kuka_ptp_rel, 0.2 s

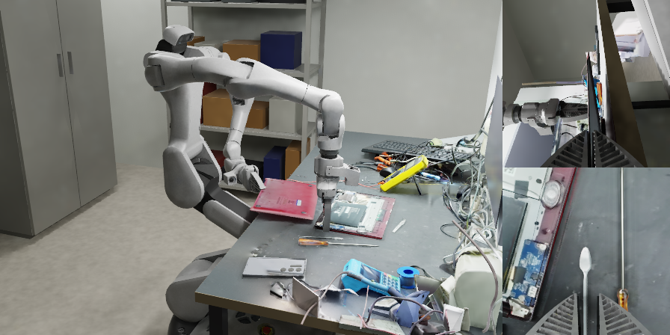R joints 15 -13 -137 -42 136 -69 -3, 330 -198 46, 0 0 -100, 28 -96 0, 19. L joints 71 70 102 -107 52 26 63, 20 63 30, 65 -76 4, 6 0 -100, 3. Base. Camera 644 -1729 810, -33 88 -34, 94 35 0

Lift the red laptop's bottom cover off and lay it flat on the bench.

R: PTP_REL {A1 1.35, A2 -0.42, A3 0.00, A4 -0.86, A5 0.74, A6 -0.74, A7 -0.73}
R: GRIP(20.1)
L: PTP_REL {A1 1.71, A2 -0.99, A3 -2.31, A4 1.72, A5 0.01, A6 -0.88, A7 0.13}
L: GRIP(0.0)
